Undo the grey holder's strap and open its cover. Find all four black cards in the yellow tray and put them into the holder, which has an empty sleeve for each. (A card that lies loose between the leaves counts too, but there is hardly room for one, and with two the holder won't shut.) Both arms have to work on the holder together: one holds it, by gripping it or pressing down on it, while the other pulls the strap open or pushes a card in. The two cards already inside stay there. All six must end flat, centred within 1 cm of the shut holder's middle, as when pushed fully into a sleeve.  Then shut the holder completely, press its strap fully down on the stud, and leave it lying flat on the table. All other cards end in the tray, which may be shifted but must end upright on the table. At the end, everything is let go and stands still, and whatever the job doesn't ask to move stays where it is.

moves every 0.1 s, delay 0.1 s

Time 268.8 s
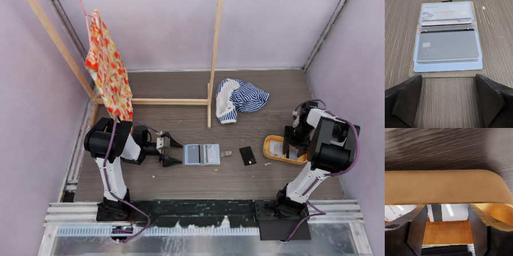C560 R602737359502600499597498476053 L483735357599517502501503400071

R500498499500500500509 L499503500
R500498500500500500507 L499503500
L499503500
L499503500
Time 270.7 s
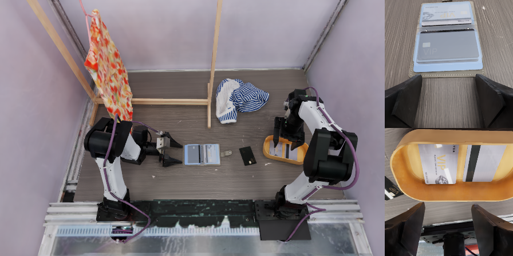C560 R588720360502600500598498479062 L483735357599517502501503400071

R451504491499504501500 L499503500
R465503492499504500500 L499503500
R465503494500503500500 L499503500
R464503495500503500500 L499503500
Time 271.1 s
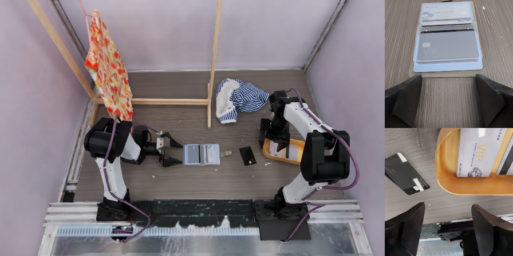C560 R573721358501600499598499479062 L483735357599517502501503400071

R459504495 L499503500
R456506495500498500500 L499503500
R461508497500496500500 L499503500
R472508500499497500500 L499503500
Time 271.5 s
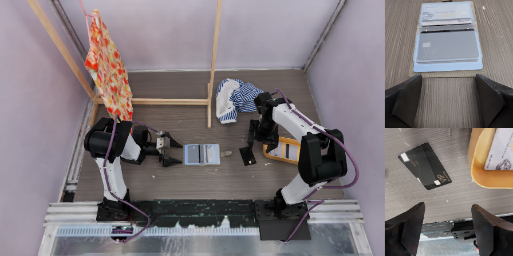C560 R563721357501600500598499480062 L483735357599517502501503400071

R480511502499492500500 L499503500
R485512507500487501500 L499503500
R489513510502480502500 L499503500
R491514511502475502500 L499503500
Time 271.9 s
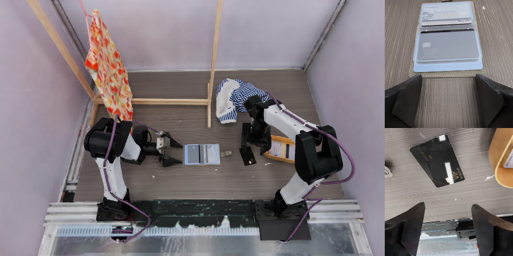C560 R556723355502600497599498485062 L483735357599517502501503400071

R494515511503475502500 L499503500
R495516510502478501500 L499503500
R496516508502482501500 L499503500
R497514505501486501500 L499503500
